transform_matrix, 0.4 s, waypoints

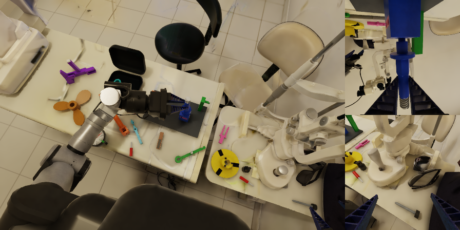R 231 -522 133, 70 38 -61, 48 -88 0, 103. L 433 31 144, 30 -93 -22, 95 30 2, 21. Camera 163 0 786, 32 10 -94, 31 -95 0
right matrix: 0.531 0.477 0.700 0.231 0.290 -0.879 0.380 -0.522 0.796 0.001 -0.605 0.133; gripper: 0.103
left matrix: -0.049 0.953 0.300 0.433 0.211 0.303 -0.929 0.031 -0.976 0.018 -0.216 0.144; gripper: 0.021

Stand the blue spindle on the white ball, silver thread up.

left matrix: -0.050 0.952 0.303 0.434 0.216 0.306 -0.927 0.032 -0.975 0.019 -0.221 0.137; gripper: 0.000
